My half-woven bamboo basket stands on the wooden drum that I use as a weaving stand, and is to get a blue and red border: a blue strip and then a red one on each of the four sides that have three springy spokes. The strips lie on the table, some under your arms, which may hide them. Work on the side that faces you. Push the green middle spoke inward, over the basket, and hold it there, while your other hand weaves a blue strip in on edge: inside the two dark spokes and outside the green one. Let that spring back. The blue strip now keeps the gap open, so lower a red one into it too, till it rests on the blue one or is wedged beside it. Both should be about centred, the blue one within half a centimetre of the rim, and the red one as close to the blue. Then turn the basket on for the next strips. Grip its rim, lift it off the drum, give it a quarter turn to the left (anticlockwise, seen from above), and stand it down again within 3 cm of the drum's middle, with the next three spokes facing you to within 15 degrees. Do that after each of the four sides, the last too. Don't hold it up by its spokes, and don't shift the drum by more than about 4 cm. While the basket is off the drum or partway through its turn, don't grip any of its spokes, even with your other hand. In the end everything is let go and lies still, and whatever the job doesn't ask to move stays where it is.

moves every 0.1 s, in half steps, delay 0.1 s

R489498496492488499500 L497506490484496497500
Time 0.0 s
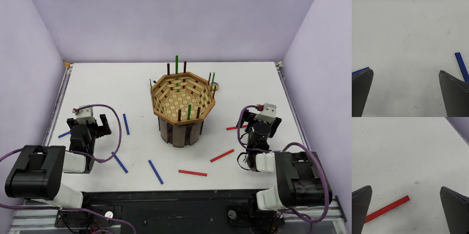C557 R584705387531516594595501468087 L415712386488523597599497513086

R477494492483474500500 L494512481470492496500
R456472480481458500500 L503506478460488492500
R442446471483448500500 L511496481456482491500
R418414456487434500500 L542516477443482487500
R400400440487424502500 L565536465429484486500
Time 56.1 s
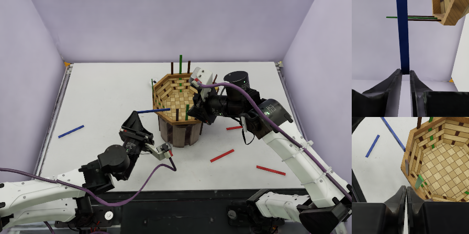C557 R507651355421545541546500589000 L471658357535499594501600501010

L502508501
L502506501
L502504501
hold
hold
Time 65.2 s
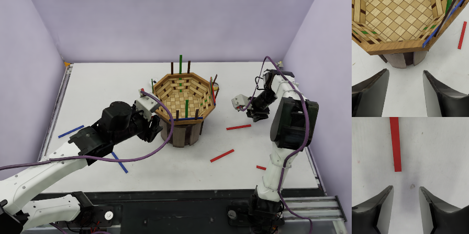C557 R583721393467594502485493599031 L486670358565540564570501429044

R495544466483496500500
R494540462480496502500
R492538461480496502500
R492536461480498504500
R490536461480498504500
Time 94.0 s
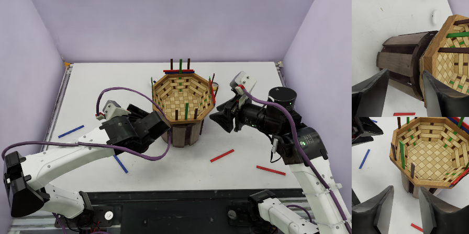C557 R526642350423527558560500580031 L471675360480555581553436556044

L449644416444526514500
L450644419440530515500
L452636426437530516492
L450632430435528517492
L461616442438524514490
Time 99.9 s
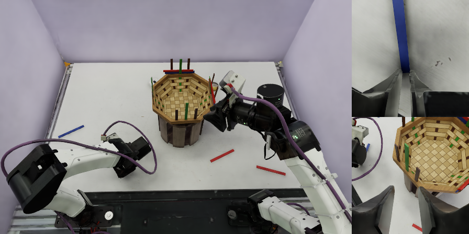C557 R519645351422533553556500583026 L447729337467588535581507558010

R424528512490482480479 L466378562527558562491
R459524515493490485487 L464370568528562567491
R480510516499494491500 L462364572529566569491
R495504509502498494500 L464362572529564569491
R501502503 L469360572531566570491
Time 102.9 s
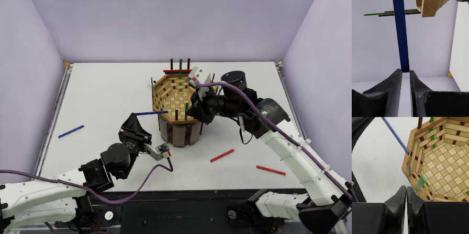C557 R506651355421545542547500588000 L468665360532506594493600496010

L505458498510506484491
L503462497507504486491
L501468498506502487491
L500476500505502491491
L502484501502500494491
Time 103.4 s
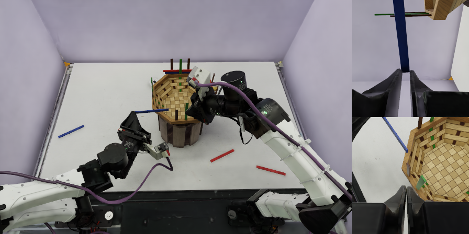C557 R506651355421545542547500588000 L468661359535502594498600499010

L502488501
L502494501
hold
L500508500
L500508500
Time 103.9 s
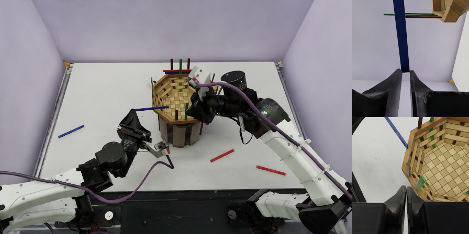C557 R506651355421545542547500588000 L469658360535499594501600501010

L500508500
L500508500
L500508500
L499508502
L499508502
L498506499
L500504500
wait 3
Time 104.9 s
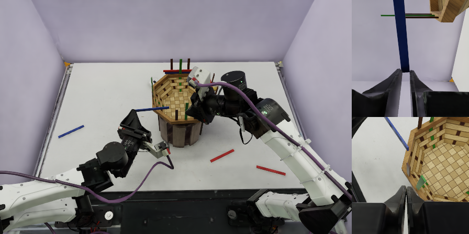C557 R506651355421545542547500588000 L469659360535500594499600500010

R497500509500498500500 L498502499501500504492
R493500521502496501500 L496502499499498510491
R491500537 L497500497498496512491
R494502547 L497496497500496513491
R498502554 L497490497501496509491
R501504558 L499488497
R503504547501498503500 L501490496
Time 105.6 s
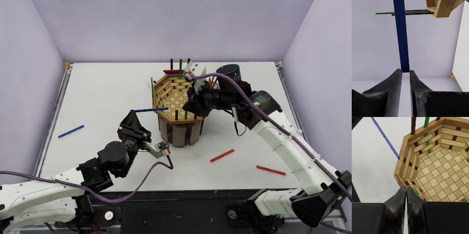C557 R504653362421546541546501589000 L468660360533503594495600498010

R503506539 L501490496
R506502525 L513486498504500501491
R507498515504500501500 L526484498504498499491
R507494509 L539488499
R508494507 L543490498
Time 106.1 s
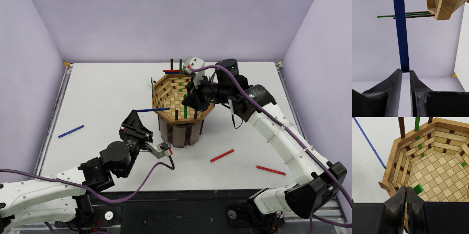C557 R503654367421546540546502589000 L470660360532504594492600498010

R507494505 L543486498505498493491
R507494505 L543482498503500491491
R508494503 L546482501503500491491
R508494503 L547484506503500491491
R508494501 L545486511503500492491
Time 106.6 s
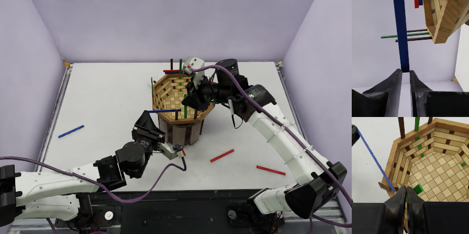C557 R503654367421546540546502589000 L480660359533505594490600498010

R508494501 L541488516503498492491
R508494501 L540486514503498492491
R508494501 L540486512503498491491
R508494501 L540494506505498493491
R506494500 L542500500505498493491
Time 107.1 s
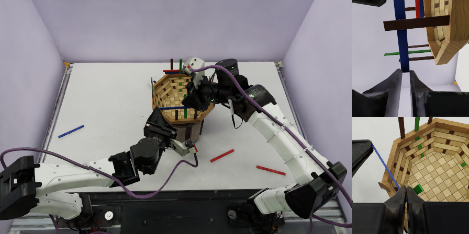C557 R503654367421546540546501589000 L488660362532505594490600498010

R506494500 L538514494503500497491
R503494497 L536524489503500499491
R503498499 L527522490503500499491
L522520491502500501491
L513510494
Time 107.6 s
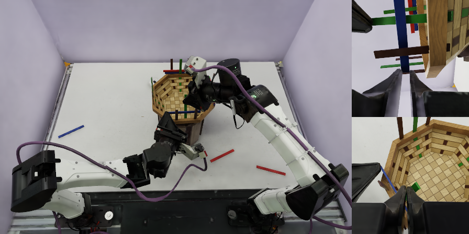C557 R504653367421545541546500589000 L496665361533506594488599498010

R500504500 L505502498
L503496499
R498504499 L500496500
R498504499
R498504499
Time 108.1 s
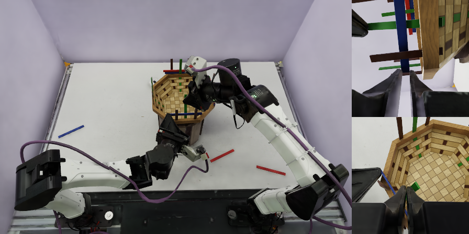C557 R504653367421545541546500589000 L497666360533506594487599498010

hold
hold
hold
hold
hold
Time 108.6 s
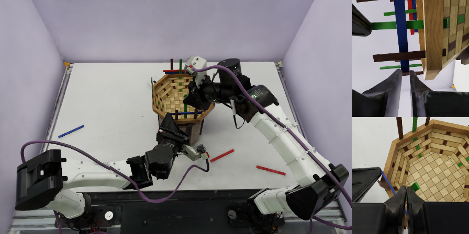C557 R504653367421545541546500589000 L497665360533504594489599499010

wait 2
L501508498
L501512496500500500491
L501516496
L499520496
L499522496
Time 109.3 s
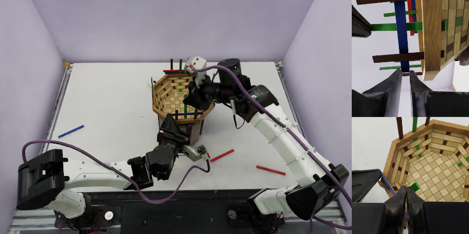C557 R504653367421545541546500589000 L497666360533504594490599500010

L499522496
L499514496499500502514
L497508497499500502508
L492502499499498502506
L487502500499494502500
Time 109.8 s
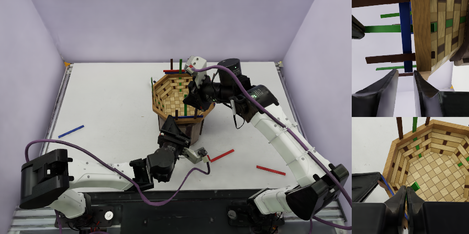C557 R504653367421545541546500589000 L498668359533504594489599500018

L489506483497494501500
L491510465496496501500
R505502480496502499500 L482516455489498500500
R509500461495504496500 L466522457484498499500
R512490441495500496500 L437532474474496495500
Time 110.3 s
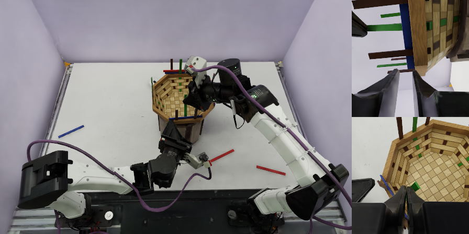C557 R504653367421545541546500589000 L498669354533505594489599498017

R514476422498496495500 L418542486467494493500
R526468424502488494500 L392564500454492492500
R538470435503482491500 L374584509443490495500
R556494456508472484500 L360598519433490498500
R563512465512460479500 L353608521428492500500
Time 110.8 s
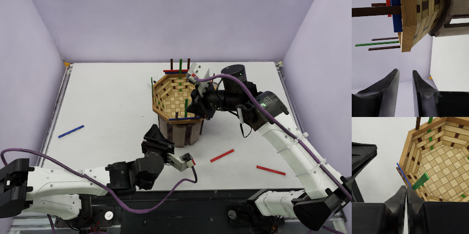C557 R507651357420548537542498591000 L483672353531520593498598480017

R586556479513454469500 L356614518426496500500
R593590482514446460500 L361618511424500499500
R598622486509442455500 L366612508425500497500
R600652486503438448500 L370606508426502493500
R603666485498438446514 L368602507429500490500
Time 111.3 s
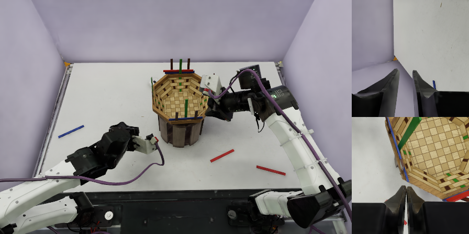C557 R524663359426561526521483596000 L452684362521550584509585447017

R605664484497438448507 L370594508432500487500
R605656484497438448513 L372582508435498486504
R610654488498440446500 L376570514438498483500
R606650488497444448517 L378566517439496481507
R606648488494446449512 L375568512440494479500
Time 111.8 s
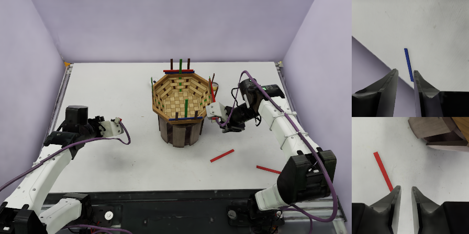C557 R543694361444583504485485598014 L418700368511578562525558423020

R593632488494454458516 L377566506440490479507
R581618492494460462509 L377560506440488477500
R558598491495470473507 L388558505443488476507
R541584485493476478500 L396558502445486475500
R523562483493484485500 L419552495454488475500
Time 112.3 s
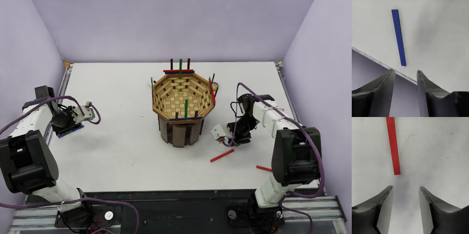C557 R557719361465593491461494592032 L388714375510594532542526413030

R514546479491488488500 L437546493459488477500
R508524477492492493500 L465542484467492480500
R506512477491496497500 L484540480472494482500
R505504474490496499500 L502536469476496485500
R504502472488498498500 L509530467479496486500
